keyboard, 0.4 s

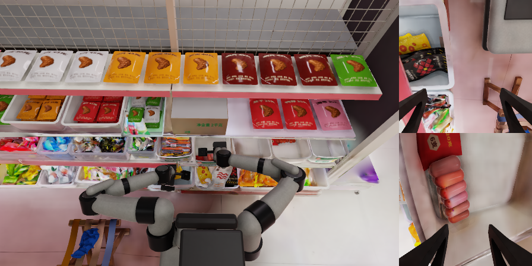R 109 1130 600, 0 90 44, -2 -44 90, 49. L -147 1192 457, 1 100 -2, -3 -2 -100, 90. Camera 1486, 0 84 54, 100 -1 0

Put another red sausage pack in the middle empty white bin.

R> a2 f20 w9 k10 e1 l1 z14 L> x1
